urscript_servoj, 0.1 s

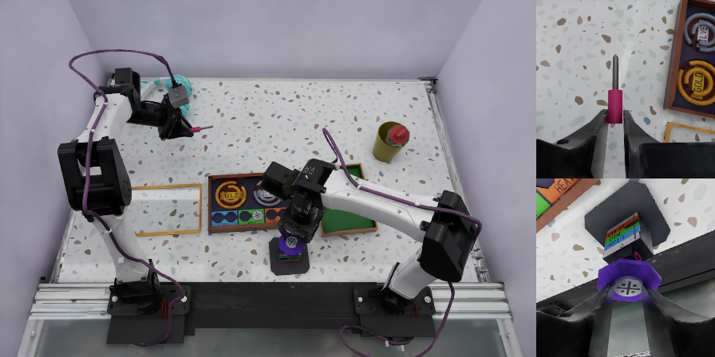R joints 58 92 74 -71 3 88, 125 -50 123, 5 -2 -100, -50 -87 -1, 31. L joints 7 114 93 -55 58 72, 429 227 145, 23 -83 -51, -96 -27 2, 14. Camera -170 24 964, 48 -1 -88, 0 -100 1
servoj([1.0165, 1.5988, 1.2915, -1.2464, 0.0559, 1.5358]) # right
rq_move(163) # right
servoj([0.1153, 1.9884, 1.6282, -0.9532, 1.0158, 1.2553]) # left
rq_move(215) # left

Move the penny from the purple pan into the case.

servoj([1.0168, 1.5958, 1.2986, -1.2530, 0.0565, 1.5360]) # right
rq_move(255) # right
rq_move(255) # left
